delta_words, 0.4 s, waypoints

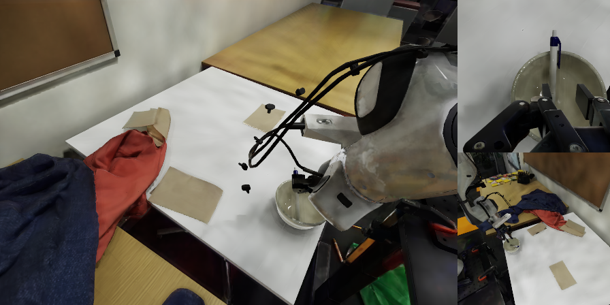R 213 396 316, -1 86 51, 100 1 1, 33. Camera 508, 6 69 72, 100 -9 0

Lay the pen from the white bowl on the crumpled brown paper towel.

R left 2 down 64 away 32 tipaway 0 open 1
